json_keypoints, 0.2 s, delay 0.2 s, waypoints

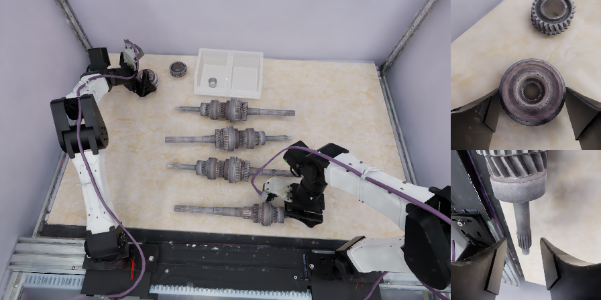R 129 -213 53, -25 9 -96, 96 -12 -26, 50. L 625 346 27, 65 -59 -49, -66 -75 1, 90. Camera -81 16 840, 46 2 -89, 4 -100 0
{"right": {"points": [158.3, -223.8, 168.7, 95.0, -208.7, 61.9, 162.3, -217.2, 43.9]}, "left": {"points": [547.4, 416.3, 85.7, 588.5, 305.0, 27.8, 661.5, 387.1, 26.2]}}

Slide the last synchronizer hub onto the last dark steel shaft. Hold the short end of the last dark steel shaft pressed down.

{"right": {"points": [158.4, -220.7, 166.0, 97.0, -205.1, 58.1, 164.8, -212.9, 41.3]}, "left": {"points": [552.7, 413.6, 89.8, 593.0, 302.0, 31.6, 667.4, 383.7, 31.4]}}
